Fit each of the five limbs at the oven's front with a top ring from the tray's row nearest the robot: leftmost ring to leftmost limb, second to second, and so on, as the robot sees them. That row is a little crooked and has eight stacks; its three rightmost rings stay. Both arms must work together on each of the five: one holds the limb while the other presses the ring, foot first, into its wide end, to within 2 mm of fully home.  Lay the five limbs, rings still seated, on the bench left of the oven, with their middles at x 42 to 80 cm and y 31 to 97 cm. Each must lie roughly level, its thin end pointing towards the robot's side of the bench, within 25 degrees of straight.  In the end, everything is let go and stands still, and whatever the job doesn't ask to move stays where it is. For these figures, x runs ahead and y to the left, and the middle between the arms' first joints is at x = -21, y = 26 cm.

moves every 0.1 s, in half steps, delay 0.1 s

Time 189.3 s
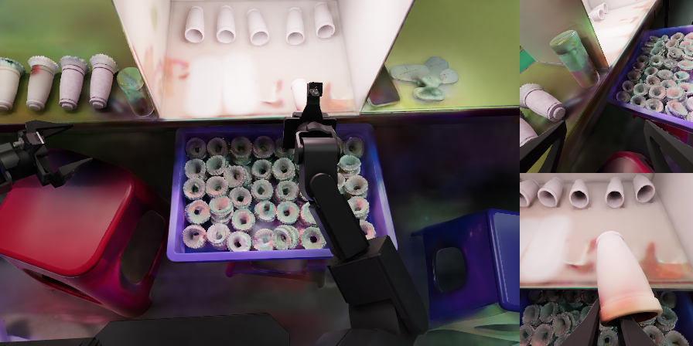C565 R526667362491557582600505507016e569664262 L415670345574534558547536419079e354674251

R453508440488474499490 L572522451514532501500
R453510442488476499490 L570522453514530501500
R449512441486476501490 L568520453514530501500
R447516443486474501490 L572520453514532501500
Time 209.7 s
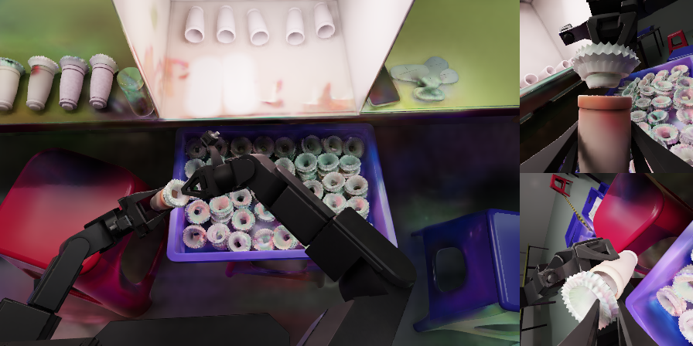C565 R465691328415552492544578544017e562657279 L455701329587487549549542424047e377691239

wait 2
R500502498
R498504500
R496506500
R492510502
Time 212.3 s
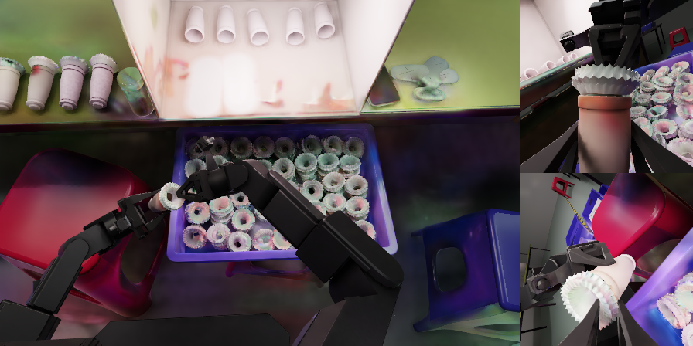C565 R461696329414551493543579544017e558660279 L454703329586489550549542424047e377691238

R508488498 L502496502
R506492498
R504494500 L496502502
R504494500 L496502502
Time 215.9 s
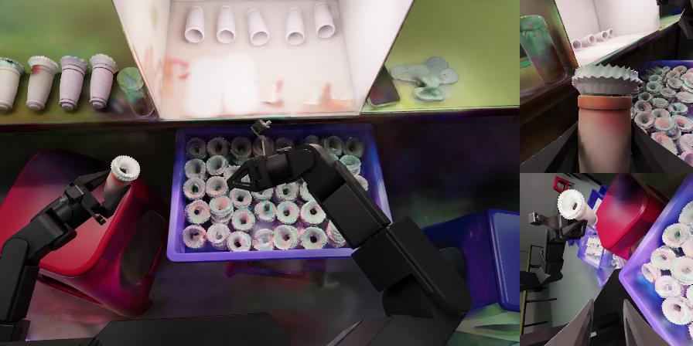C565 R491679328414551493543578545029e577647268 L427687336568509573571520432047e370690229

R500506492 L429466519488482501490
R500506494 L429466523488482501490
R500504498 L427466524488480503490
L428456531490480504490
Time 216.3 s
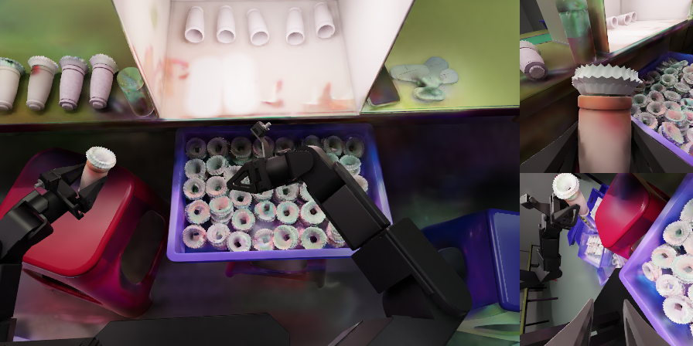C565 R491680327414551492543579544029e578647268 L413686340557522579579511440047e367689229

L428454533490482504490
L428456533490482504490
L426462532490480504490
L428464533488480501490
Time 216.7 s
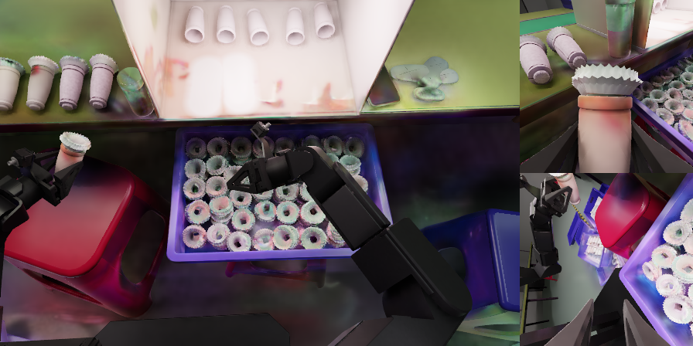C565 R491680327414551492543579544029e578647268 L400680346546532583586506450047e364686234

L428468535486482501490
L424468538488482503490
L420476538486478503490
L422480538484478501490e490482540
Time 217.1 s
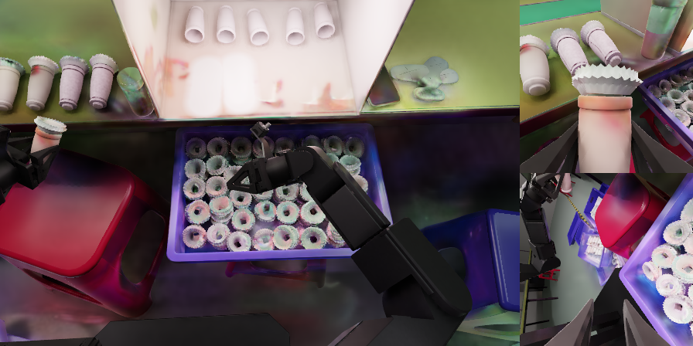C565 R491680327415551492543579544029e578647268 L387676352534543583592502461047e361683240

L428480539486480499490
L426480540486480499490
L426484538484480501490
L422486540484480501490
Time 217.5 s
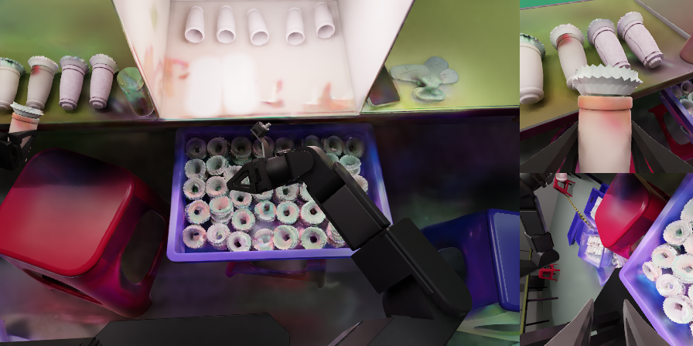C565 R491680327415551492543579544029e578647268 L375673359523554581596499473047e359679249

L424486542484480501490
L424492542482478503490
L426494542482480503490
L432498545482482503490
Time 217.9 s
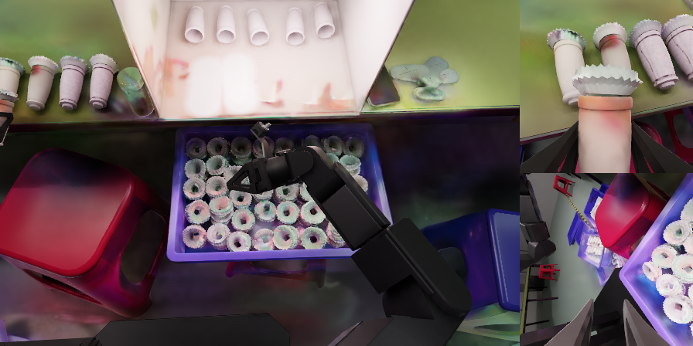C565 R491680327415551492543579544029e578647268 L361671367513563577599496487047e357672258

L432502545480480503490
L434508545480480501490
L434510547480480503490
L436516547478480503490
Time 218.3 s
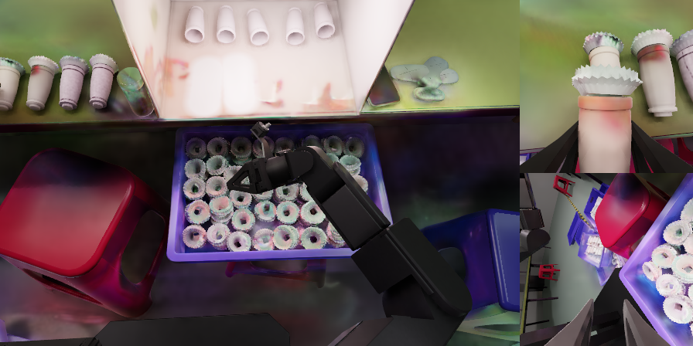C565 R491680327415551492543579544029e578647268 L349671377502572569600497501047e356662269

L440518547480482501490
L450526544482486501490
L460532538486488501490
L471532529488490499490
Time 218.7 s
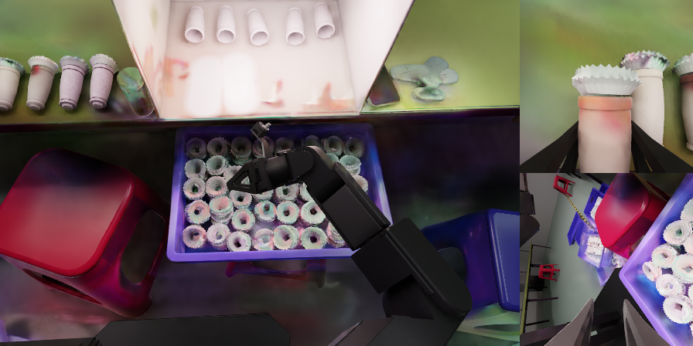C565 R491680327415551492543579544029e578647268 L339673386493578562599500511047e355651280

L487532523490496500490
L497526522492500500490
L499522518494500500490
L497516514
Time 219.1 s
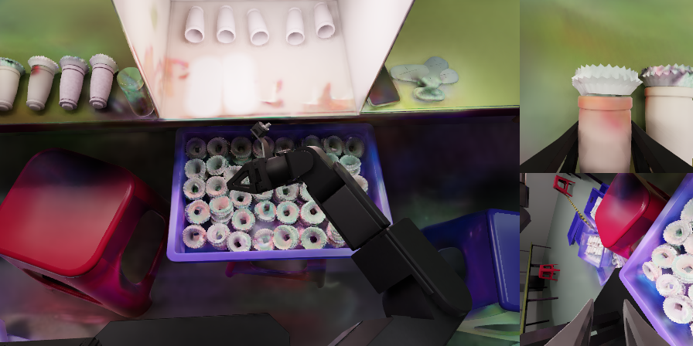C565 R491680327415551492543579544029e578647268 L336677390492580559599499514047e356643285

L498516510
L499514512
L504508508
L504508508
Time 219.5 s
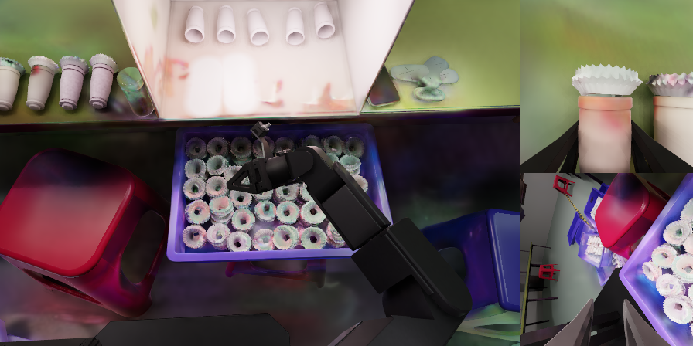C565 R491680327415551492543579544029e578647268 L335679392492581558599499514047e357638288

L502510510
L502508506
L506504504
L506504502
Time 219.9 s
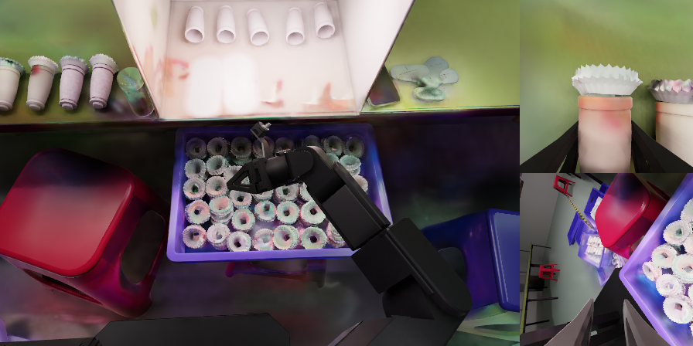C565 R491680327415551492543579544029e578647268 L334681393492581558599499515047e357634290

L506502502
L506498502
L504496502
L504496504
L502498502
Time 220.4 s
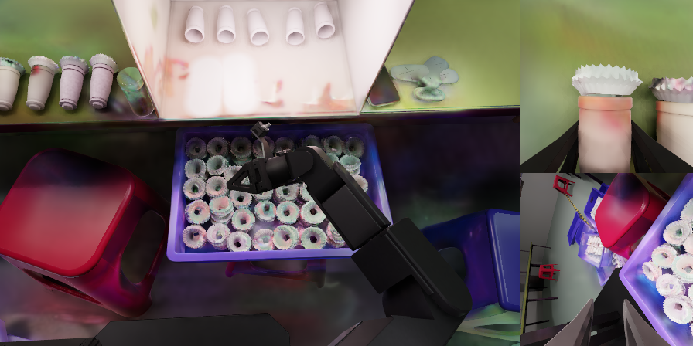C565 R491680327415551492543579544029e578647268 L335681393492581558599500514047e357634290

L502496502
hold
hold
hold
L500500500498498500516
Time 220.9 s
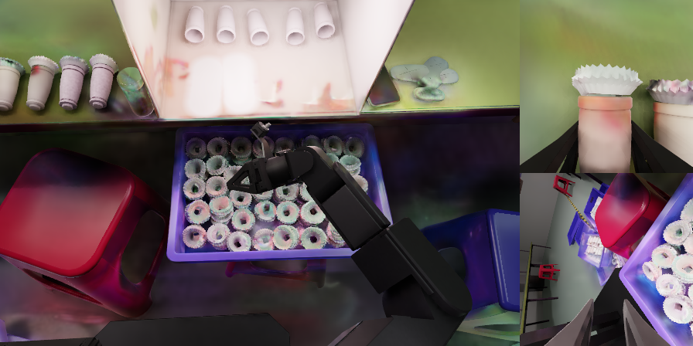C565 R491680327415551492543579544029e578647268 L335681394492581558599500514047e358634290

L500500500498498500516
L502500500500500500514
L500506498
L498508498
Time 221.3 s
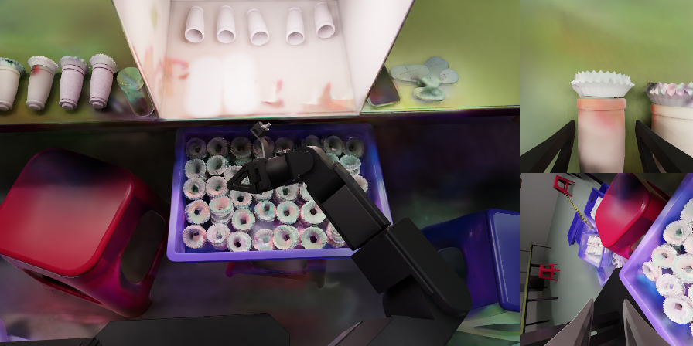C565 R491680327415551492543579544029e578647268 L335680394492581558599500514061e358633291

L498506496
L498508496
L500494494
L501484488
L501462478
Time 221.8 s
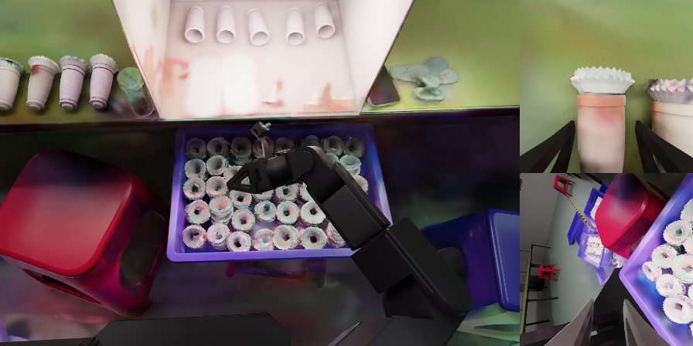C565 R491680327415551492543579544029e578647268 L336680393491582556599501513061e357636289

L500446468506498498500
L494430462510498500500
L500424458510500500500
L506426454512500503500
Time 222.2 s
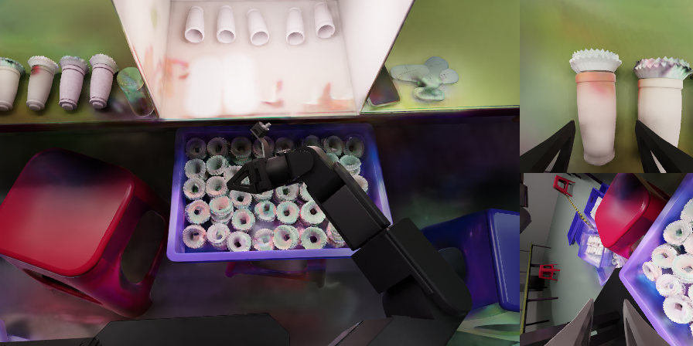C565 R491680327415551492543579544029e578647268 L339671385492584554599500514061e356647282

L511436448510500502500
L511446448508500500500
L508450452508500500500
L502462468508500500500
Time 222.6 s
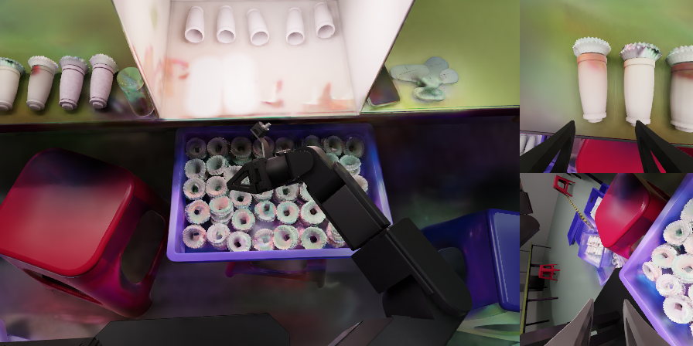C565 R491680327415551492543579544029e578647268 L343663375492583556599500513061e354654277

L497476480506500500500
L493488488e481496485
L488494491e481494485
L483498489
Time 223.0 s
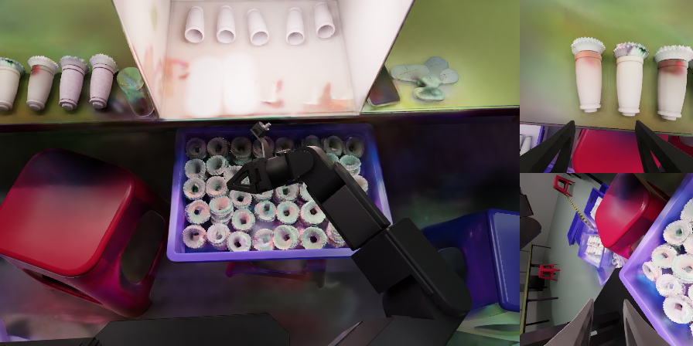C565 R491680327415551492543579544029e578647268 L343660373493582557599499514061e353655275

L492500494
L496500496
L496500496
L496500496
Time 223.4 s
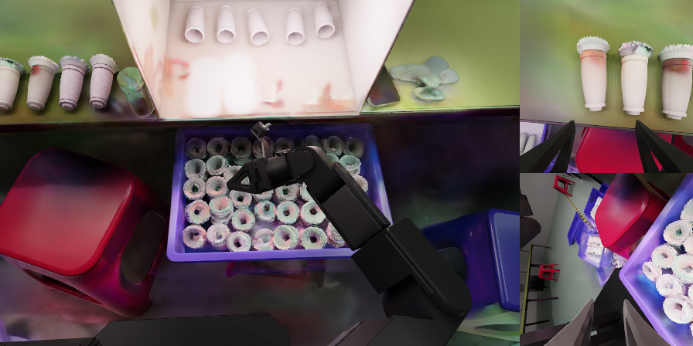C565 R491680327415551492543579544029e578647268 L343660373493582557599499514061e352654274

L496500496
hold
hold
hold
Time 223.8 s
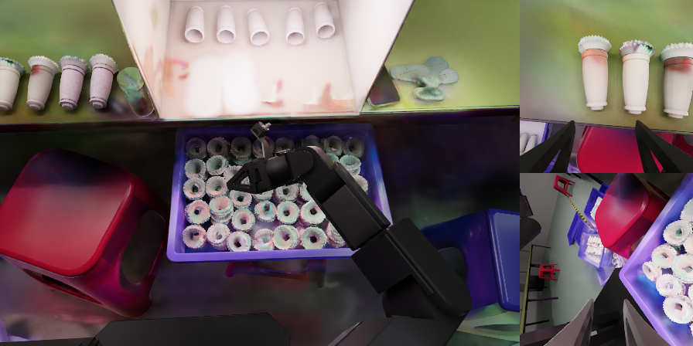C565 R491680327415551492543579544029e578647268 L342660372492582557599500514061e352654274

hold
hold
hold
hold
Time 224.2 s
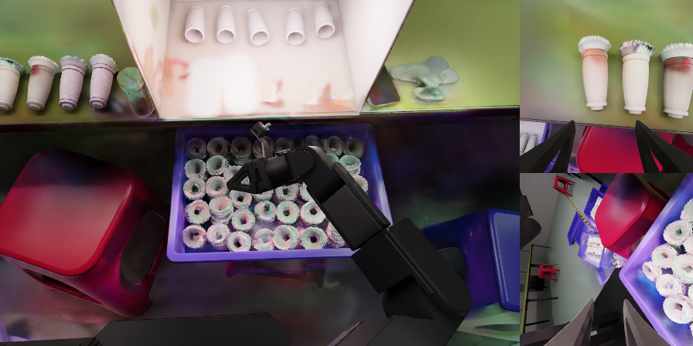C565 R491680327415551492543579544029e578647268 L342660372492582557599500514061e352654273

hold
hold
hold
hold
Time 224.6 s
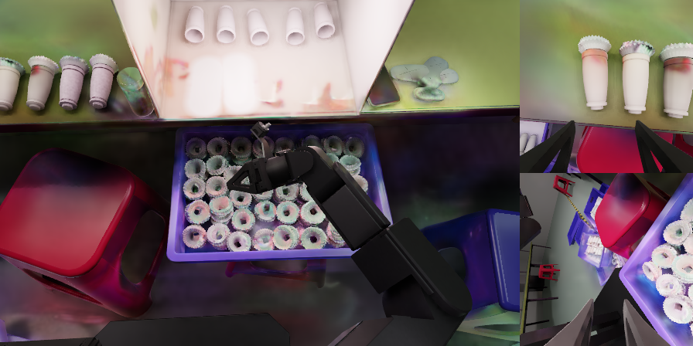C565 R491680327415551492543579544029e578647268 L342660372492582557599500514061e352654273

hold
hold
hold
hold
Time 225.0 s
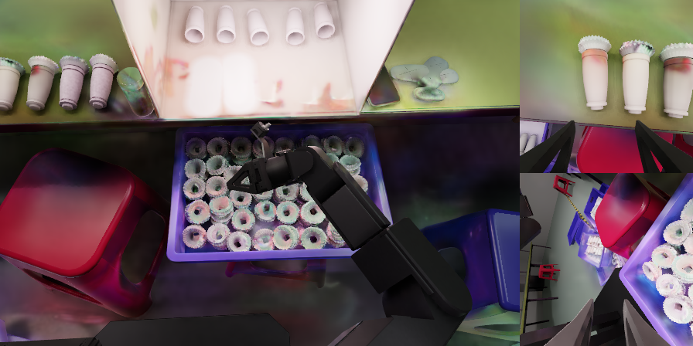C565 R491680327415551492543579544029e578647268 L342660372492582557599500514061e352654273

done
